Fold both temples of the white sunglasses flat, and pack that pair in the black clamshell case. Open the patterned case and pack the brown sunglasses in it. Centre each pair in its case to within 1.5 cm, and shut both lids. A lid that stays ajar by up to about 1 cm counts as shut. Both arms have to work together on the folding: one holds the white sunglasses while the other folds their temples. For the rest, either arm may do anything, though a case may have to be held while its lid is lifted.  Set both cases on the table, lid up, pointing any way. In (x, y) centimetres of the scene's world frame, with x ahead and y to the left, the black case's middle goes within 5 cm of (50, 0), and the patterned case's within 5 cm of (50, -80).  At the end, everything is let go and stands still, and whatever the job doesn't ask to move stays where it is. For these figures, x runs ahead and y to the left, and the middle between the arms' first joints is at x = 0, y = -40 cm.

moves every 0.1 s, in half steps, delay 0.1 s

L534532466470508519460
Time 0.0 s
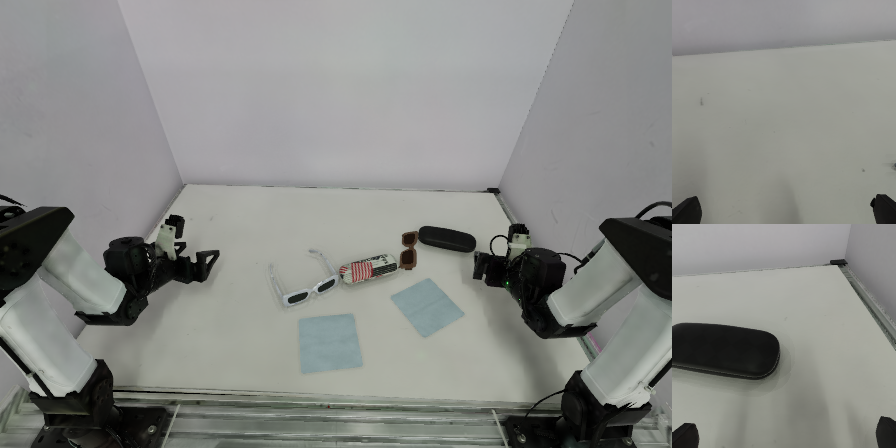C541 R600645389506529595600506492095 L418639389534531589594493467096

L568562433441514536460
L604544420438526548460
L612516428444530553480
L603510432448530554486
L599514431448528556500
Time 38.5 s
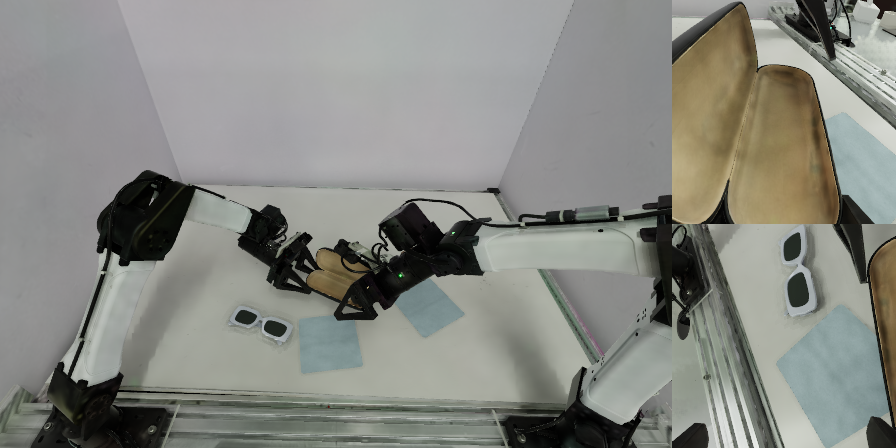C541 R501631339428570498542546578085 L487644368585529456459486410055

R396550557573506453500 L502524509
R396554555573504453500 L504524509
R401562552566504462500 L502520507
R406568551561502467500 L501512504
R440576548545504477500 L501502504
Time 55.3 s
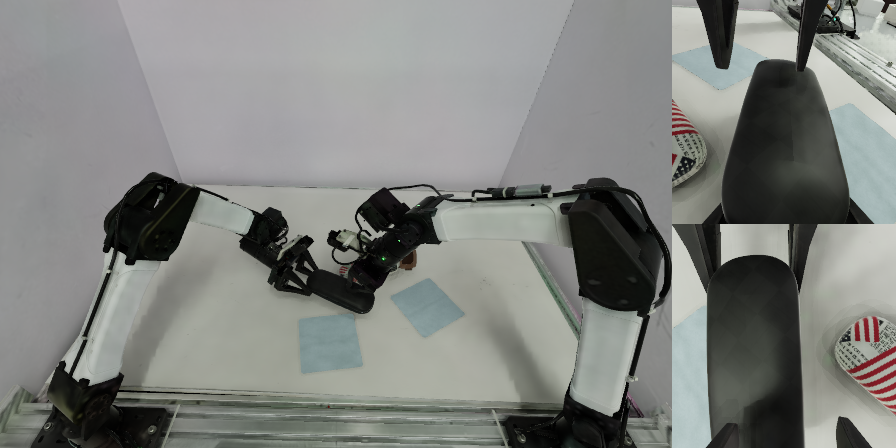C541 R512641364451586516547510588051 L487647369584531456459485410055

R496474493502498507500
R494476492503498505500
R494484492
R496496493
R497502495
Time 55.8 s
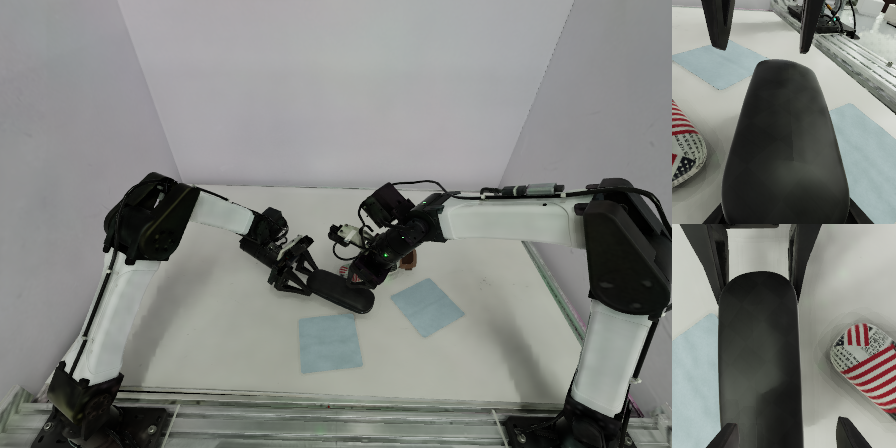C541 R512637364449584518547509588051 L487647369584531456459485410055

R499504496
R499504498
R499504498
R499504498
R499504498
R501504498
R501504498
hold
R501504498
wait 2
R515462500500498500527
R527422499500496500527
R536418512502484507517 L471476530506476502490
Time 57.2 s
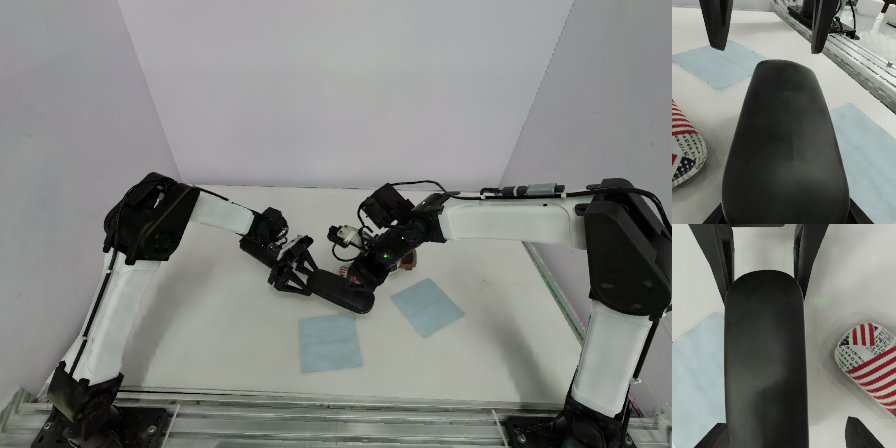C541 R513637362451586515546511588077 L487647369584531456459485410055

R533412530508470517500 L441454559514454502490
R537446549510454523500 L406442566511436505490
R535484555510440525500 L388432588514424510490
R533512554510434525500 L385448591513420514490
R531532554508432525500 L384474579506420518490
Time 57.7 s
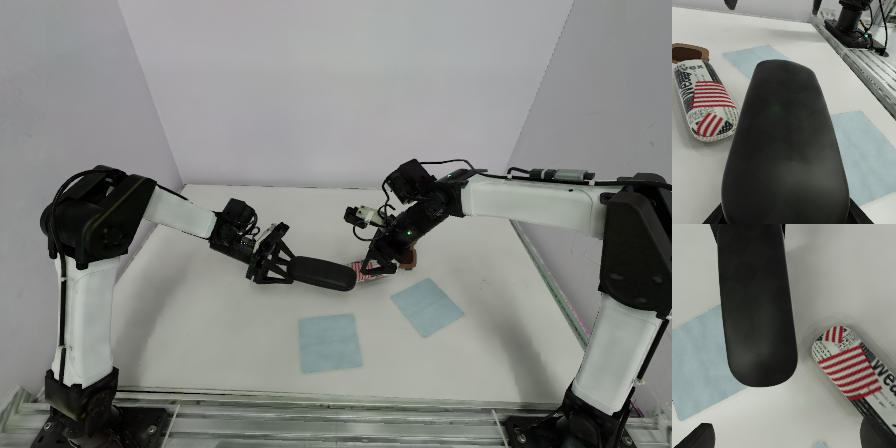C541 R521629372439579506527513596077 L471637375594532485489485402055

R532540550506432522500 L381494572501420519490
R535534549508434525500 L377500573501418521490
R535526549507434527500 L374498576503416519490
R540524546507436527500 L370498577505414520490
R537528549508440525500 L368500577507414520490
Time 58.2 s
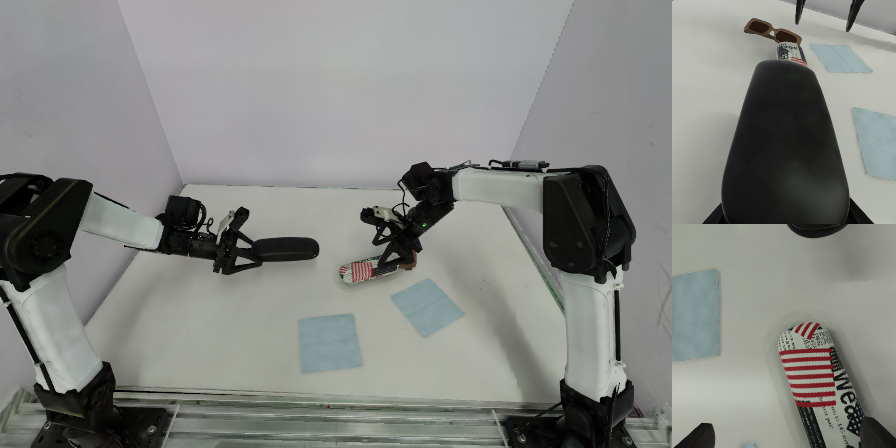C541 R528639386432572486492511599077 L451635383589540524533481408055

R535534549510444525500 L362502577507412520490
R520544534509458521500 L358504576507412520490
R507552519506468516500 L353506577507410520490
R502534499501480511500 L349506576509410521490
R497510495500488508500 L346506575511408522490
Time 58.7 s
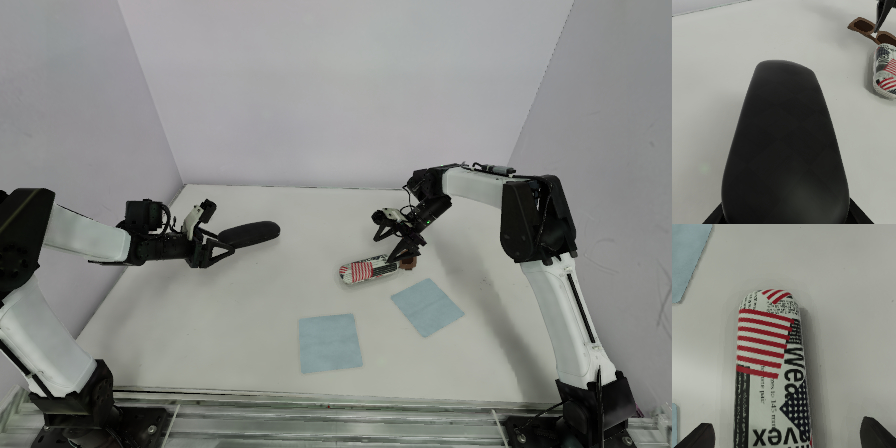C541 R532650396430567475469503595077 L430637392567548557571482432055

R497492495500494508500 L344508572513408522490
R499486496498496506500 L340506571515408523490
R499488496498496506500 L352516566517416521490
R499488496498498506500 L364532559516424519490
R499490498497498505500 L396554541511442513490
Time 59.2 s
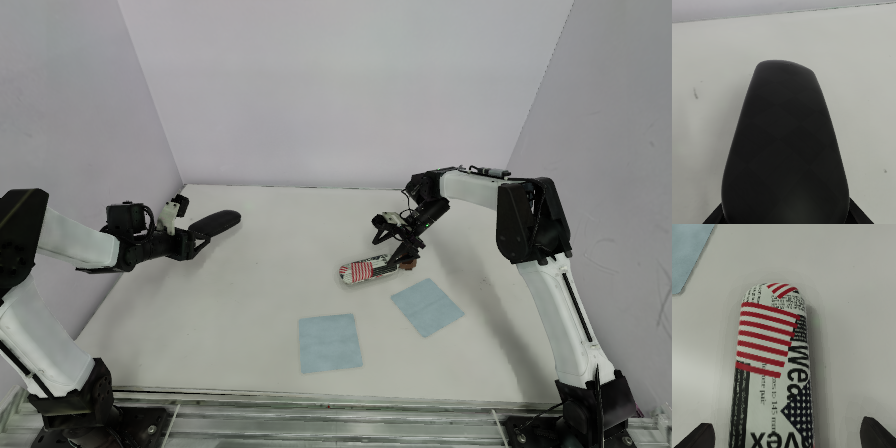C541 R532650396430566474467502594077 L410641402534551579594490466055

R501494498 L423558523508458510490
R501496498 L444544514508470510490
R502504499 L456530511508476510490
R503510497 L458512511510478511490
R502510499 L459510508508478510490
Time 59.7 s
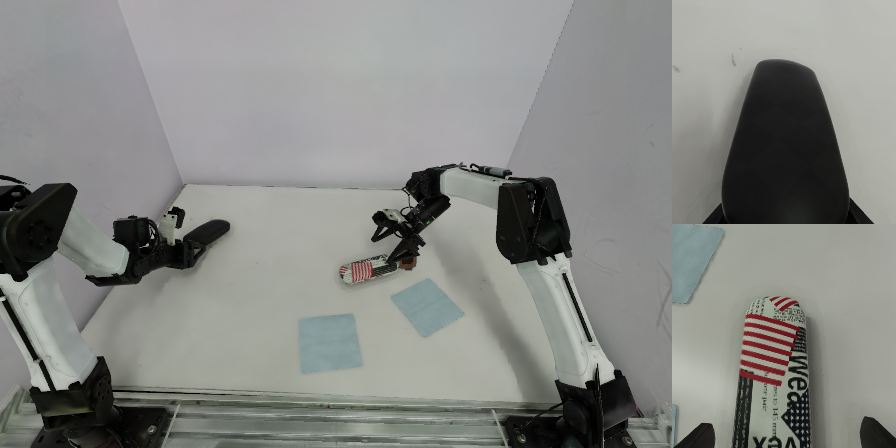C541 R531648395429565473466502594077 L406651404527553580596489475055

R502508499 L459508506508480510490
R500506500 L459508506505480512490
L459508506505480512490
L460506504505480512490
L462506504505480512490
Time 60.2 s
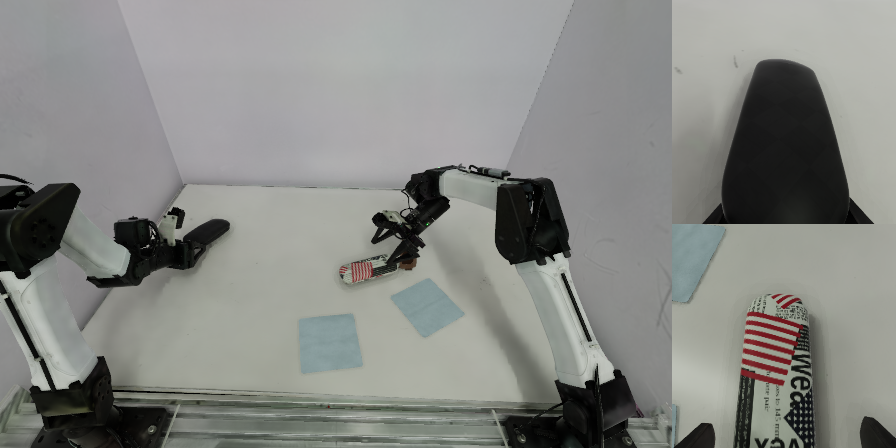C541 R532649395429565472466503594077 L406651404526552581596490476055

L466504503504482509490
L472504505502486507490
L478502505501490504490
L489500503499494504490
hold
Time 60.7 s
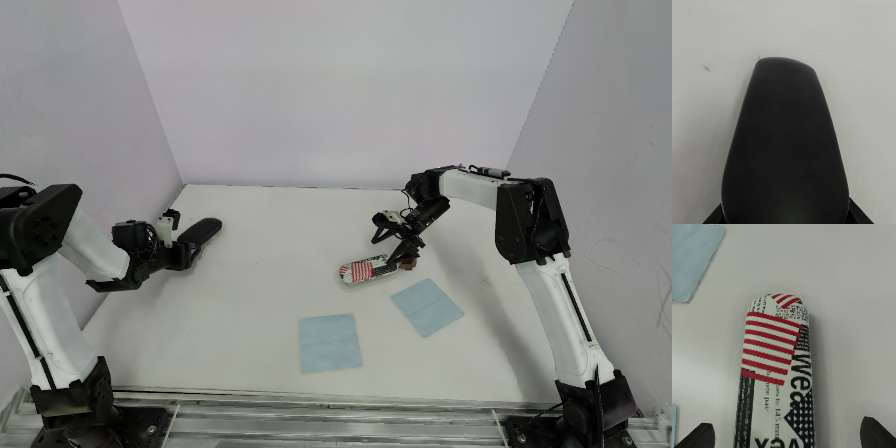C541 R532649395429565472466503594077 L402652404518551584598494483055

hold
L504498499
L506500500
L506500500
L506500500
L506500500
L504498499
hold
R495512497502502499500 L502500501500500500514
R487522494505502497500
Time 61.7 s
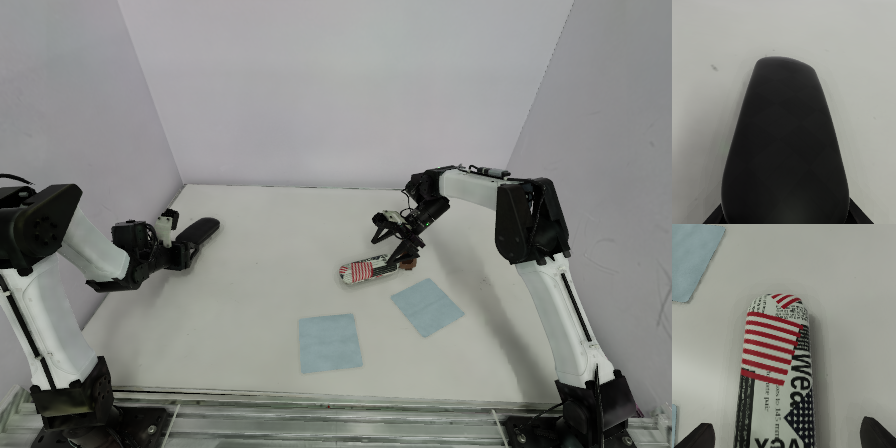C541 R532649395429565472466503594077 L401652404517552584599495484056

R488532491
R488524493 L501494502502500499491
R486518496506500500500 L501502502502502499492
R490516497 L501514502502502499494
R492506498504500499500 L500516500
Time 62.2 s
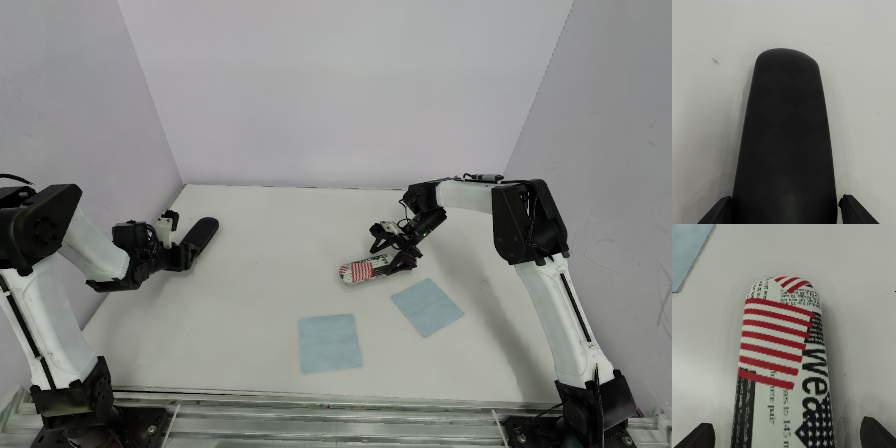C541 R531657393429565473467504594077 L401653404516553583599495485059

R495502495 L501516496
R495496497 L500508484
R497496495 L499496473
R498496493 L497480456
R498496493 L493458450
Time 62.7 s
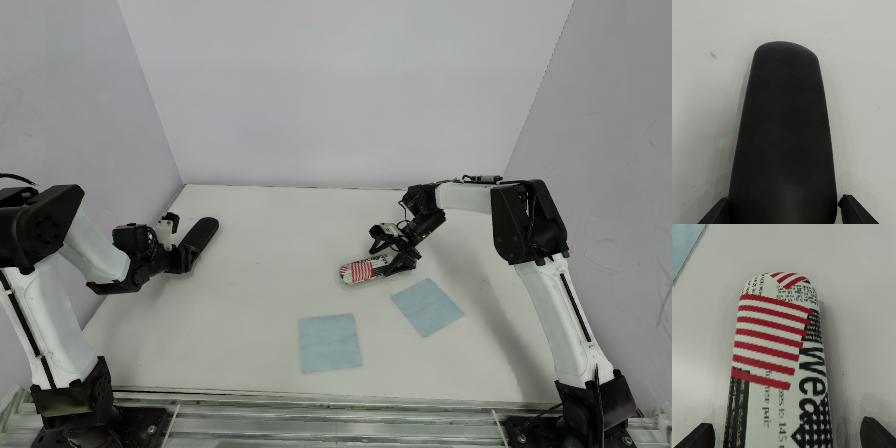C541 R531658394429565473468504595077 L401654401516554583599494485059

R497494495 L489426447
R496490499 L488416443
R498488501 L494452451
R501488502 L502496461492506500500
R501486504 L508540469484506498500
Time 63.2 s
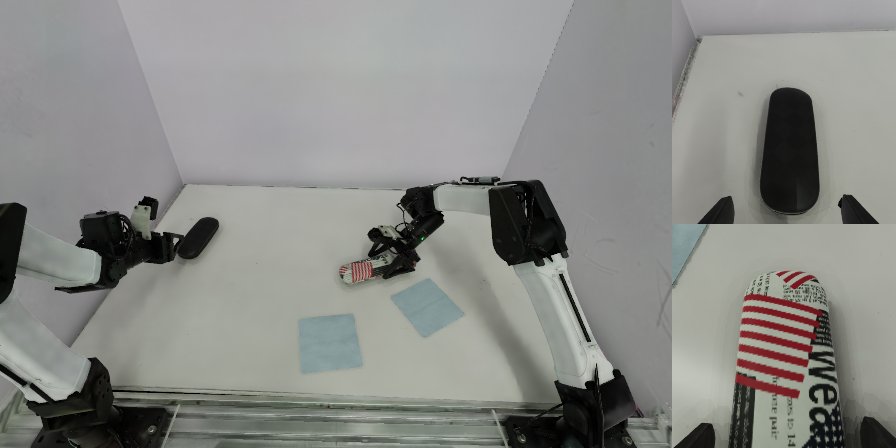C541 R530659392429565472467505594077 L398634396515545588599496486059

R501486504 L507552473482506497500
R501486504 L506544479486504498500
R501490504 L505536483490504499500
R501496502 L504530486492504500500
L502518492
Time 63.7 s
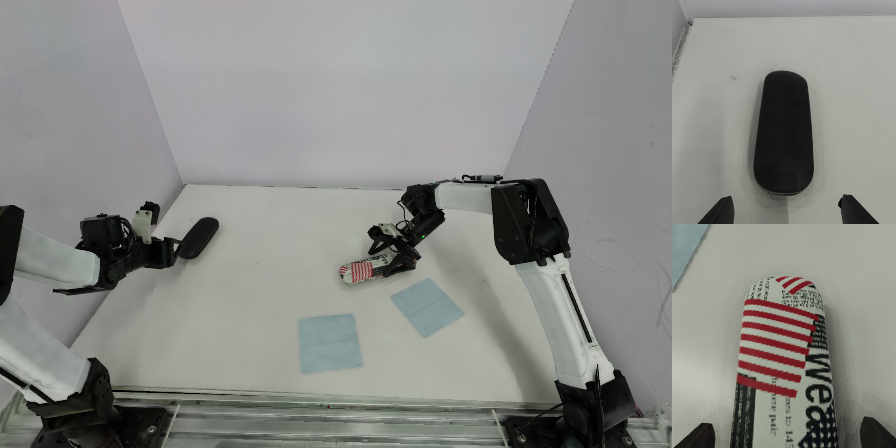C541 R530657393429565473467503594077 L399640393516551584599494484059

L501504498
hold
hold
hold
R499502502498500499492
R499502502500500500492
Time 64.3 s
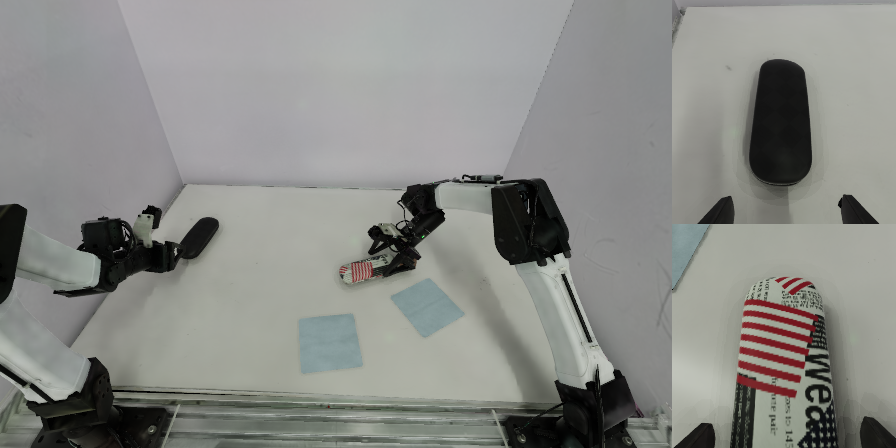C541 R530657393429565473467503594075 L399641393517552584598494483059

R499502502500500500483
R499500502500500500483
R499500502500500500483
R499500502500500500483
R499500502500500500492
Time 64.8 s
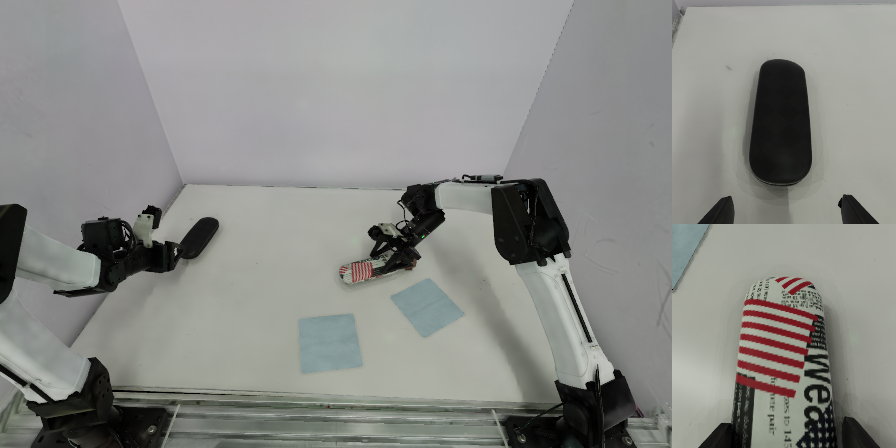C541 R530657393429565473467503594057 L399641393517552584598494483059

R499502502500500500492
R499502502500500500492
R498502499
hold
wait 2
R501482498 L558494476503538490516
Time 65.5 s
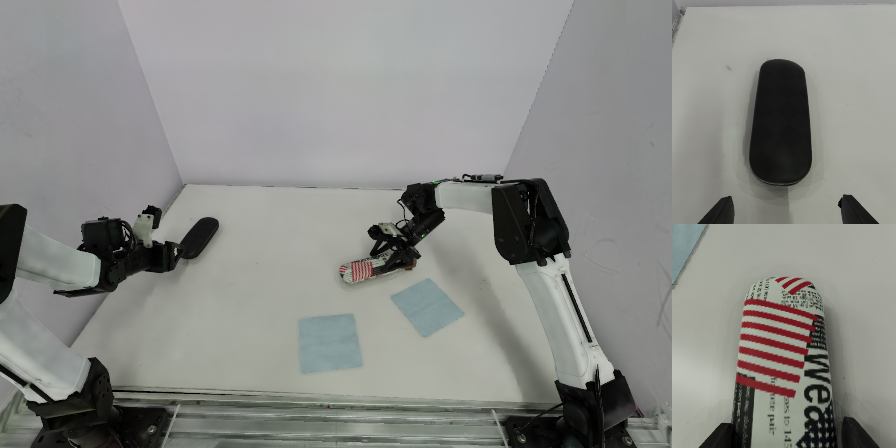C541 R530657393430566474467502594057 L399641393517552584598494483059

R501464498496500499490 L617492450503578482516
R491448504504506501490 L652488433504602478510
R482438512509510505490 L661480425504610478500
R467444493513526506490 L662476421503610480500
R451442474516536509490 L659470422504610478500
